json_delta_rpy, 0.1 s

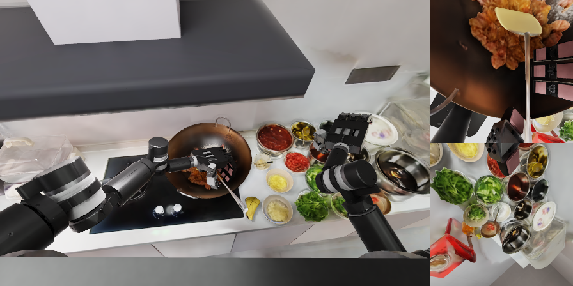R 625 -500 376, 77 12 -63, 13 -99 -3, 117, tips -37 85 167, 69 210 227, 65 238 202, 65 257 170. L 553 -26 194, -58 -75 -33, -71 26 66, 69, tips -26 -96 160, -16 -170 179, -23 -191 154, -22 -209 125. Base. Camera 112 -1 1043, 62 0 -79, 0 -100 0

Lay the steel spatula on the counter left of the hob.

{"right": {"position": {"x": 0.3, "y": 0.1, "z": -1.7}, "rotation": {"roll": 0.2, "pitch": -0.2, "yaw": 0.0}}, "left": {"position": {"x": 0.3, "y": 0.5, "z": -3.6}, "grip": 0.56}}
